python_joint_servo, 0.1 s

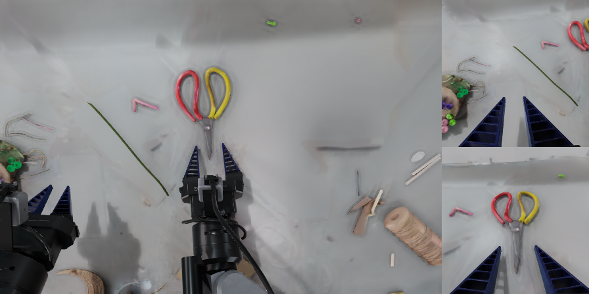R joints -26 -6 46 -86 34 55 -26, 488 -1 21, 87 8 -49, 9 -100 -1, 54. L joints -21 52 -10 -126 38 87 54, 430 265 142, 57 -4 -82, -7 -100 0, 29. Camera 571 -5 762, -11 -2 -99, 0 -100 2
right.servo_j([-0.462, -0.113, 0.800, -1.494, 0.588, 0.967, -0.456])
right.gripper.move(0.054)
left.servo_j([-0.367, 0.899, -0.174, -2.193, 0.667, 1.521, 0.937])
left.gripper.move(0.029)

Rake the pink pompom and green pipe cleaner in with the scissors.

right.servo_j([-0.496, -0.139, 0.849, -1.474, 0.582, 0.981, -0.409])
left.gripper.move(0.030)
